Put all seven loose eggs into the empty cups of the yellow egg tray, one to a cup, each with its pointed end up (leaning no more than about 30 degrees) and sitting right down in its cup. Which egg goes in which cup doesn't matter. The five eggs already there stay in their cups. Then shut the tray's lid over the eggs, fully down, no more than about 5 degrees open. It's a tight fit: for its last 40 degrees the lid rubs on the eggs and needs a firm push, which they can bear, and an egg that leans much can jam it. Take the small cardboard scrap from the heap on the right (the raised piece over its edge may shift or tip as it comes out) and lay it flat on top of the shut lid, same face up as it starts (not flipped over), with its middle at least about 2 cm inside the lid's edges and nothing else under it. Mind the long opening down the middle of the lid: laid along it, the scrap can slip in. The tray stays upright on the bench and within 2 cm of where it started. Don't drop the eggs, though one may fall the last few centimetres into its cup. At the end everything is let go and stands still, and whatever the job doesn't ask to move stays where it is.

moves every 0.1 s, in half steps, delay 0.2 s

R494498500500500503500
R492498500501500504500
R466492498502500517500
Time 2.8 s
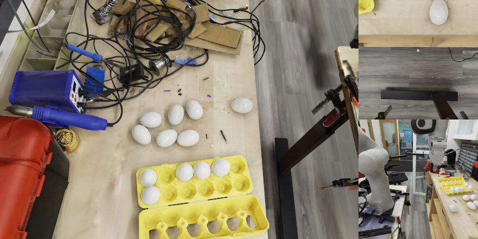C563 R590603336502600499507501600078e705516332

R446488497504500529500
R417482494503500543500
R401480492506500551500
R403488491506500548500
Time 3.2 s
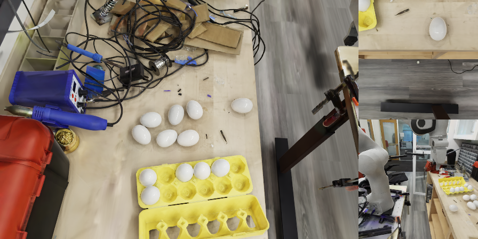C563 R585600336491600499507501600078e704516332

R410494490505500544500
R435504491504502529500
R459510494502502517500
R479514495503504506500
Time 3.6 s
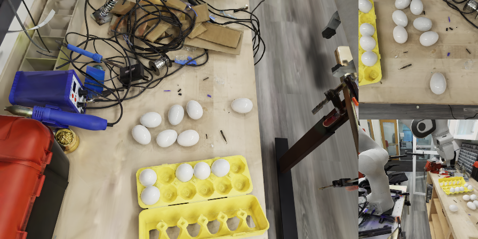C563 R570595336464593501505501600078e702515331

R489514497
R494512497
R496512498
R497512500
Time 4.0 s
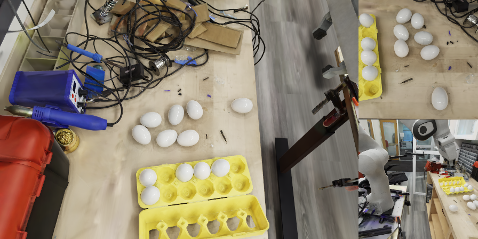C563 R567595335460592501505501600078e699514331

R497512500
R497512500
R497510503
R498508504
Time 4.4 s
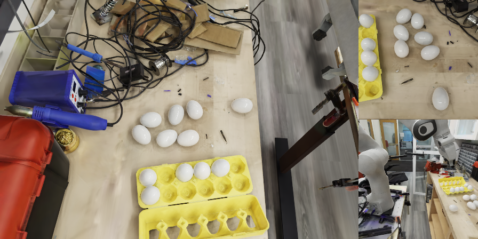C563 R567596335460592502506501600078e699514331

R500504503
hold
hold
R501496499
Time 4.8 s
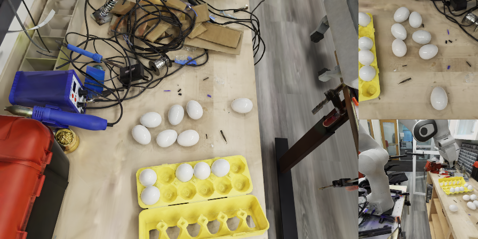C563 R566597335460592503507500600078e697513331

R501496499
R501496499
R503496500
hold
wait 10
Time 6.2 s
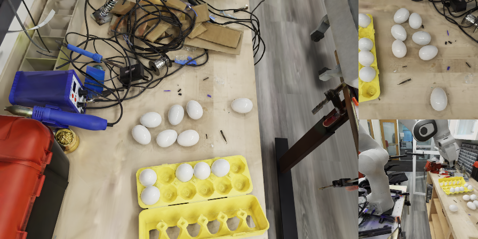C563 R566597335460591503507500600078e697514331

R503504500
R501504501499498496489
R498504504499500493489
R487516512497500470500
R473526521495500450500
R449550536494500419500
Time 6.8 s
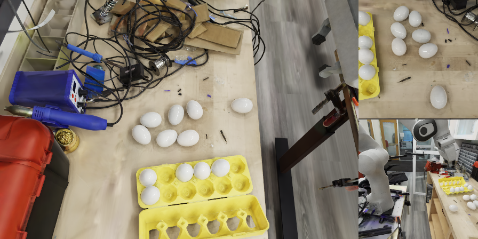C563 R567597335462592503507500600065e696513331

R421576547491498398500
R398608557489498378500
R379634563487498369500
R374652560487498372500
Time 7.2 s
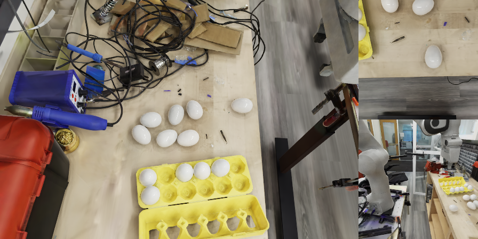C563 R569601339499600501509499600067e682512332

R374660554486496378500
R393658540487496404500
R412650528487496429500
R437640514489494458500
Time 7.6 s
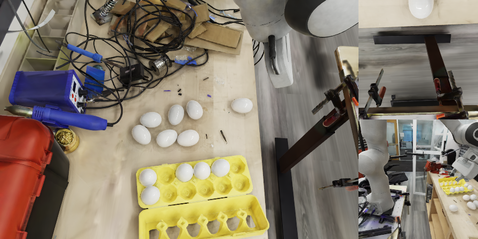C563 R559617348558581496510497599067e636519337

R457624506491494478500
R470614500492494491500
R479608497492494497500
R480600496490494501500
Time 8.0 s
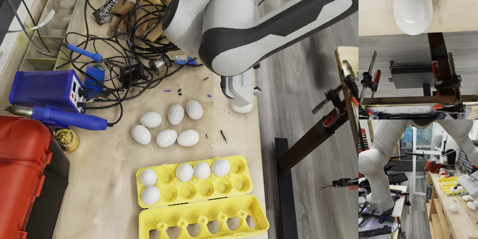C563 R552637351576565495510496599067e611538340

R482596498491496502500
R483576496491496502500
R482558495491496502500
R480540496491496502500
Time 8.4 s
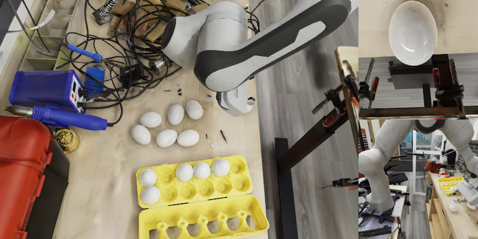C563 R552650351577564495510496599067e606545341

R480530496491496502500
R482526495491496502500
R483526496491496502500
R485526495491496502500
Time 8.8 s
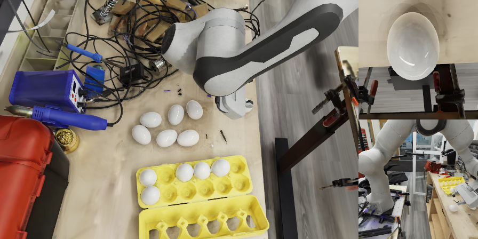C563 R552653351577564495510496599067e604547341

R488526495493496501500
R490520495
R493512495
R495504494
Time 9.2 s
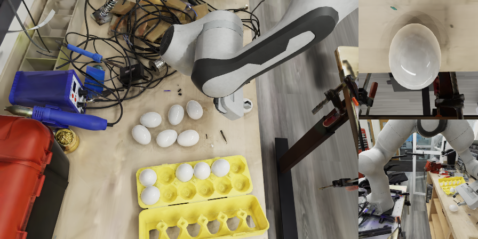C563 R550655351577564495508499600067e603549341

R497496494
R500492494
R503492494
R504492496
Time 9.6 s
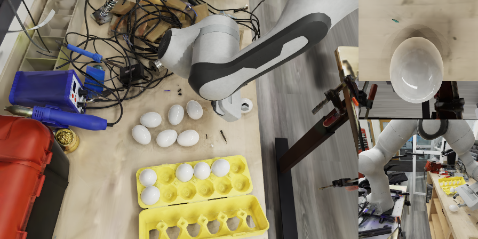C563 R549657351577564495507500600067e602551341

R506494497
R506494497
R506494497
R506494497
R507494499
R506494500
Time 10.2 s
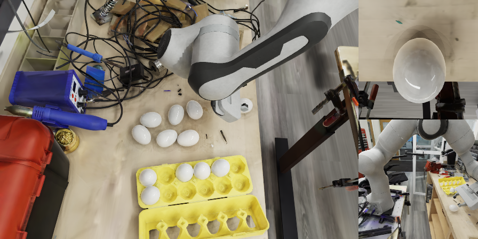C563 R549657350576564495507500600067e602551341

R506498500
R506500500
R506502500
hold
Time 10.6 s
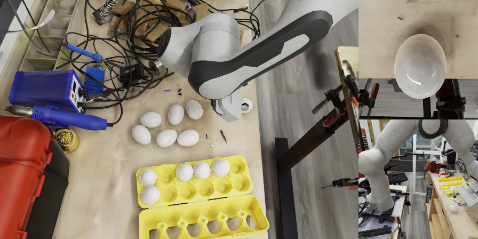C563 R549656350577564494507500600067e602550341

hold
hold
hold
hold
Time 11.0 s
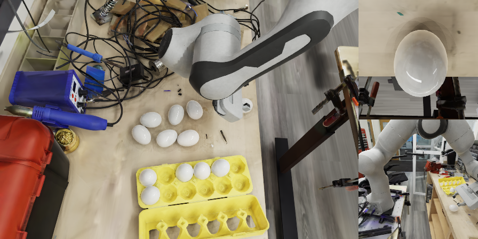C563 R550656350577564494507500600067e603550341

R494502503
R491506505501502501500
R490522504
R488538505
R490558504
R491576502
R493576501
R490568501
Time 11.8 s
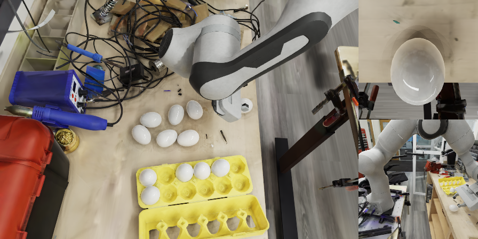C563 R550659351576565494508500600067e602551341

R487554501
R483542502
R482536500
R480534502
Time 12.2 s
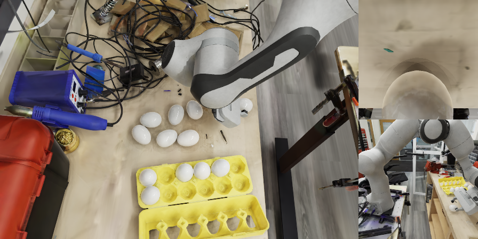C563 R551667351577564494508500600067e600555341

R483532502
R483532502
R483530502
R483528502
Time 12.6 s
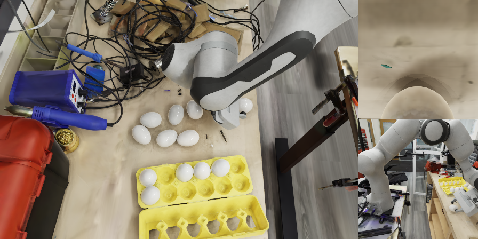C563 R551669351576564494508500600067e599557341

R483526502
R483522502
R483520502
R483518502
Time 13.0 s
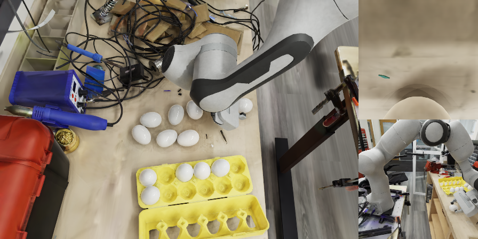C563 R551671351576564494508500600067e599557341

R483518502
R486518502
R490514501
R494506500
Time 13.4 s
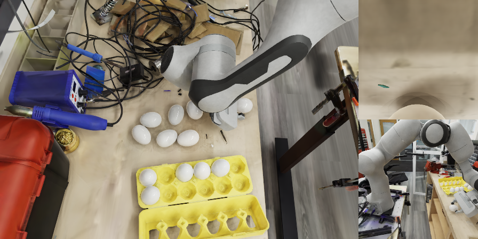C563 R550672351576565494508500600067e598559341

R499500499499502499473
R501492499499502499473
R501490499499500499488
R504490499
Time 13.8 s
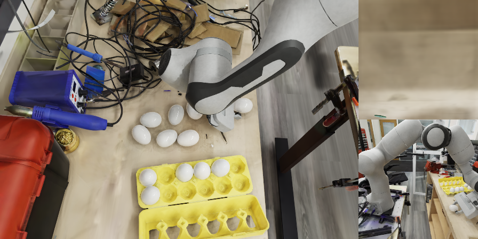C563 R548674351576565494509500600047e597562342

R503492497
R504494499
R503488497
R503480497
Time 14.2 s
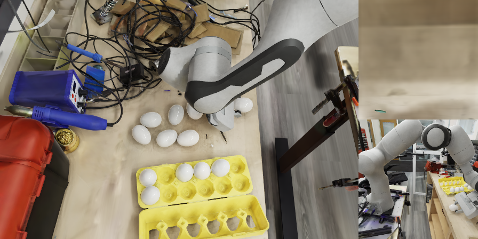C563 R548674351577564493509500600043e597562342

R499444496501498504500
R496410493501498507500
R475376472502492526500
R460354453503486543500
R436372420503478570500
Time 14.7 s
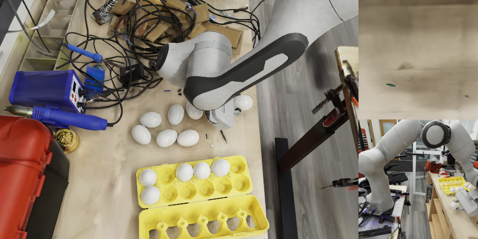C563 R546668351575565493509500600043e599558341

R420398397504472588500
R414442381502468601500
R413474377500466605500
R411498381496466606500
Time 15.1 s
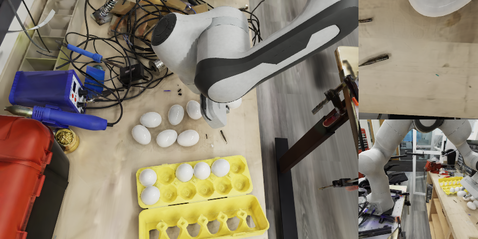C563 R531650339548588498500503600043e608542337

R409508388492464604500
R407508390489462604500
R401504390486460604500
R404504393482462597500
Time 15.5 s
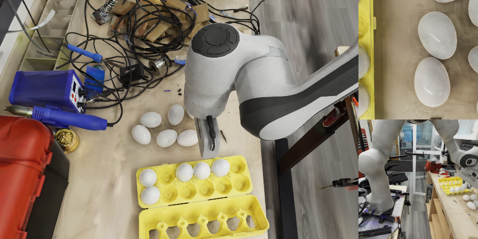C563 R513647319493600496486503599043e615534332

R403508396480464591500
R421512421482472570500
R433514447486478553500
R452512471494484535500
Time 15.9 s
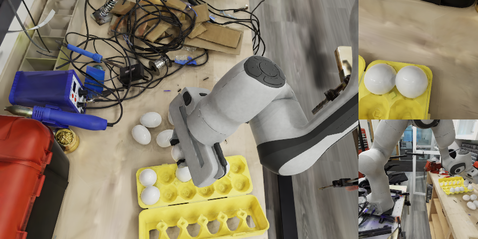C563 R499646302448583481469502595043e610539332

R467504484499488523500
R481510488502490514500
R491516487504490510500
R496538487504490510500
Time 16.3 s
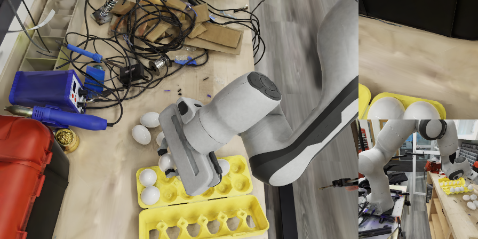C563 R493648298437573474465503594043e604548336

R498560486505490509500
R496562487505490509500
R494556487505490509500
R492542488505490509500
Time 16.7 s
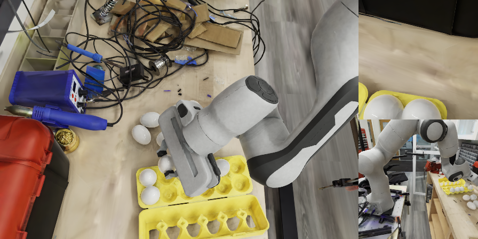C563 R492652298437573474465503594043e602551336

R492530488505490509500
R494522487507490510500
R495518488507490510500
R496516487507490510500
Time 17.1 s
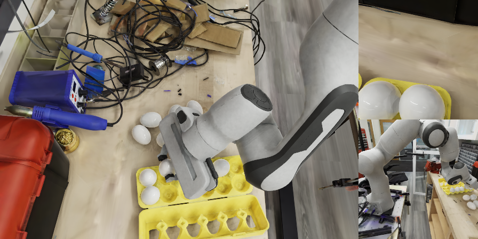C563 R492658298437573474465504594043e599555337

R496516487507490510500
R496512487505490509500
R496510487505490509500
R498508489505490509500
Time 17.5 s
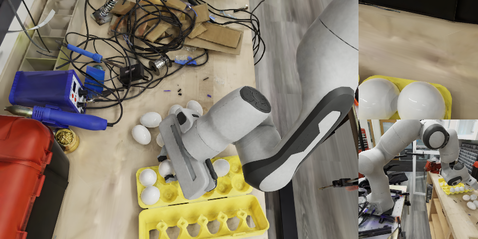C563 R492660298437573473465504594043e599557337

R498506489505490509500
R498506489505490509500
R498506491505492506500
R499506496504496504500
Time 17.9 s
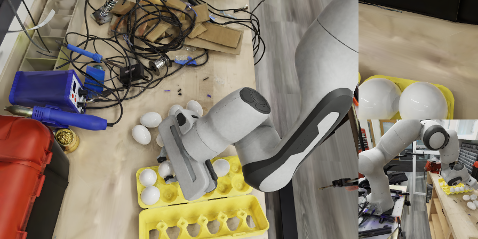C563 R492660297436572473464503593043e598558337

R499504499
hold
hold
R500496497
